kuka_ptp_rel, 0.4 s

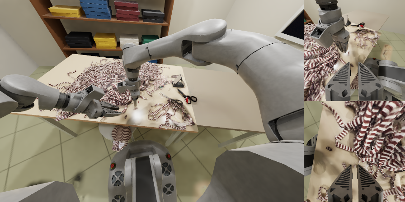R joints 43 -6 -113 -80 53 -61 41, 487 24 16, 0 -1 -100, 100 3 0, 20. L joints 72 66 -20 -146 -42 60 -43, 359 123 125, 26 -59 -77, -91 -40 0, 29. Base. Head -10 51. Camera 47 13 592, 61 -16 -77, -15 -98 9

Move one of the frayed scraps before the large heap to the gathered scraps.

R: PTP_REL {A1 0.14, A2 0.04, A3 -0.24, A4 0.12, A5 0.07, A6 0.00, A7 -0.12}
R: GRIP(21.0)
L: GRIP(29.9)
